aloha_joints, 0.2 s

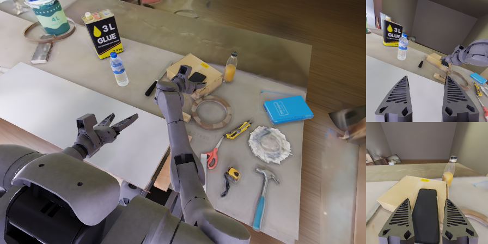R joints -40 19 -30 -75 28 -40 -56, 730 67 93, 85 -9 -52, -11 -99 0, 114. L joints 142 -18 -9 -168 -18 31 -11, 354 253 143, 93 -1 -36, 12 -93 34, 119. Camera 1 -173 836, 51 21 -83, 40 -92 1
[2.471, -0.311, -0.155, -2.929, -0.315, 0.548, -0.200, 0.99, -0.703, 0.334, -0.524, -1.301, 0.484, -0.707, -0.975, 0.95]

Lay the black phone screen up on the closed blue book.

[2.471, -0.311, -0.155, -2.929, -0.315, 0.548, -0.200, 0.99, -0.675, 0.401, -0.517, -1.181, 0.460, -0.619, -1.035, 0.90]
